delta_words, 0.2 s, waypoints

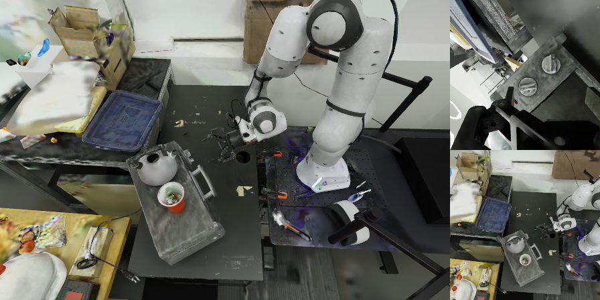R -77 817 550, -92 35 -18, 39 71 -59, 89. Camera 950, 0 83 56, 100 0 0

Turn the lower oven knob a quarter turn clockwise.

R left 1 down 2 away 2 tipaway 0 close 1
